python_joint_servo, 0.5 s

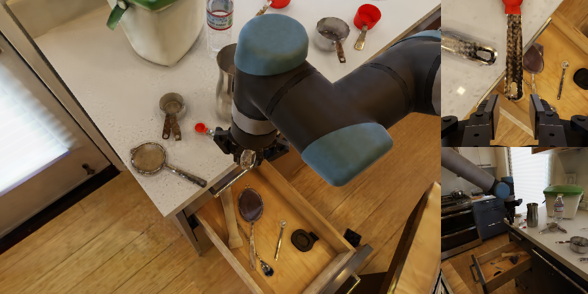R joints -185 -59 98 -128 -90 44, 634 76 47, 0 0 -100, -76 -65 0, 27. Camera 488 268 552, 35 -29 -89, -64 -77 0
arm.servo_j([-3.235, -1.029, 1.704, -2.241, -1.569, 0.775])
arm.gripper.move(0.027)

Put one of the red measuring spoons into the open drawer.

arm.servo_j([-3.235, -1.011, 1.712, -2.270, -1.569, 0.786])
